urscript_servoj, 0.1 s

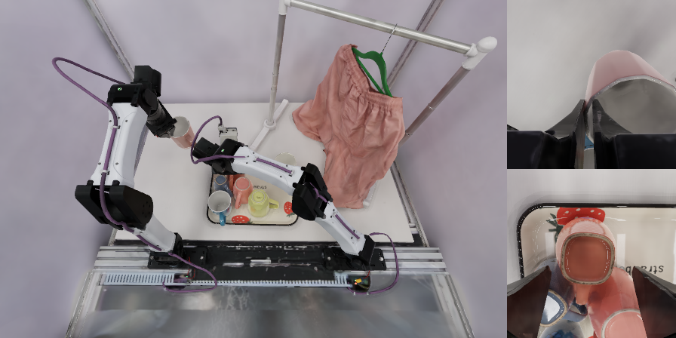R joints 61 139 134 -67 36 56, 314 118 115, 63 -6 -78, -2 -100 6, 83. L joints -1 96 107 -75 -14 -37, 358 322 268, 42 23 -88, 61 -79 9, 6. Camera -112 16 856, 49 3 -87, 1 -100 -3
servoj([1.0656, 2.4319, 2.3336, -1.1629, 0.6331, 0.9791]) # right
rq_move(0) # right
servoj([-0.0156, 1.6779, 1.8660, -1.3093, -0.2449, -0.6445]) # left
rq_move(238) # left

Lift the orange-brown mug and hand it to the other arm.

servoj([1.0654, 2.4078, 2.2014, -1.0155, 0.6660, 1.0027]) # right
rq_move(255) # left
